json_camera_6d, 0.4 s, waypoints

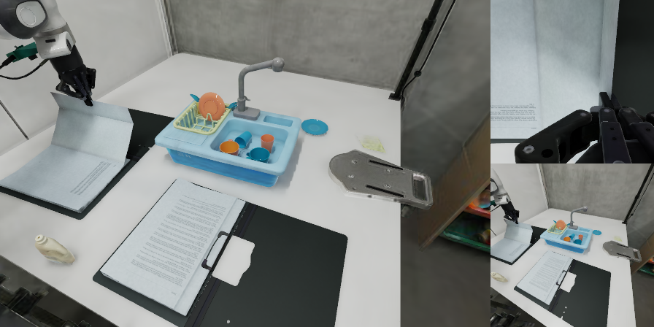R -483 -191 789, 2 69 72, 33 -69 65, 3. Camera 559, 0 -73 -69
{"arm": {"position": [-0.483, -0.191, 0.789], "rotation": [-0.943, -0.227, 0.244, 0.333, -0.688, 0.645], "gripper": 0.003}}

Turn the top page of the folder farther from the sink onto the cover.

{"arm": {"position": [-0.493, -0.194, 0.804], "rotation": [-0.949, -0.218, 0.228, 0.315, -0.698, 0.643], "gripper": 0.012}}
